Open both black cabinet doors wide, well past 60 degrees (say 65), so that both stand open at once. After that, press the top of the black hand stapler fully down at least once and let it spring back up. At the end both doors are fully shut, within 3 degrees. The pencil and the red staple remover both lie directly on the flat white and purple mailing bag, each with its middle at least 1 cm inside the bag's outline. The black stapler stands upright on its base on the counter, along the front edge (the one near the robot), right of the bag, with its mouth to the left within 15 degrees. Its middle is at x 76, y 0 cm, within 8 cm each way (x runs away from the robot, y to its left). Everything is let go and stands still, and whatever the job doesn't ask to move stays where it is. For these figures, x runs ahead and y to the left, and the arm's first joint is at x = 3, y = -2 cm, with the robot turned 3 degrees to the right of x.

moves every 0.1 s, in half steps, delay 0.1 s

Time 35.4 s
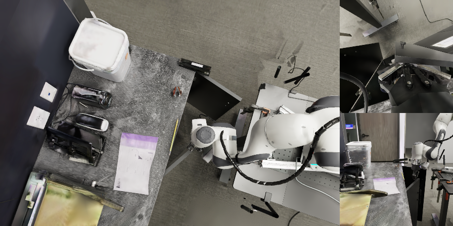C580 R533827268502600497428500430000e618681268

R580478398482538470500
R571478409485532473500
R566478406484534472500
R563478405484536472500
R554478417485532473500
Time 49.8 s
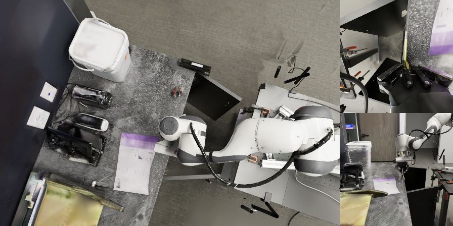C580 R504809278507600498403507523007e609694265

hold
hold
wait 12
R501484497
R501468497
R501442497
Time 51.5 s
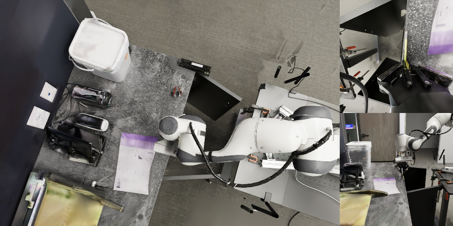C580 R502807278506600498403506523007e609694265

R506420498
R512432498
R518450496
R520474497500500494493
R522490497500500494493
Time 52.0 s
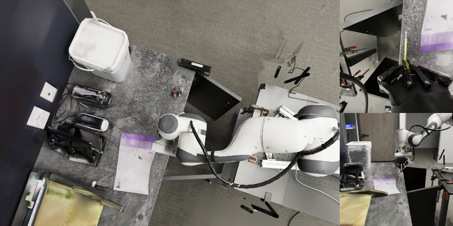C580 R501799278504600498403505523007e611692265

R520496497500500494493
R520496497500500494493
R516494499
R512494498
R508494499
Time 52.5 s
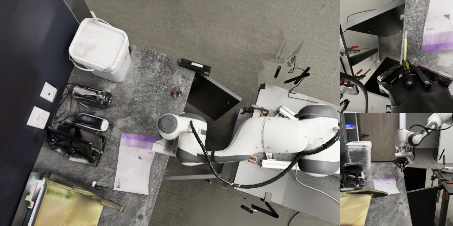C580 R503799278507600498403507523007e611691264

R506494500
R504496501
hold
hold
hold
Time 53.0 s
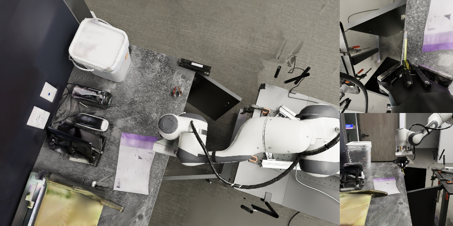C580 R503798278507600498403507523007e611690264

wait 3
R478500484500502506493
R460500469499506511493
R436500452499508517493
R415500442497512522493
R403502435496514527493
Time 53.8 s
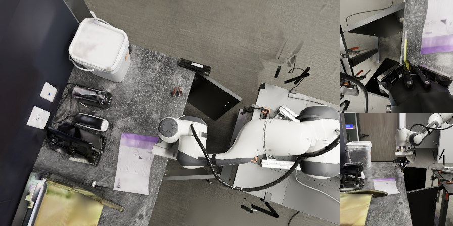C580 R500796273503600498403503524007e611691262

R417508452496514520493
R415514453494514521493
R406516451495514523493
R395516444494516525493
R408516451494514521493
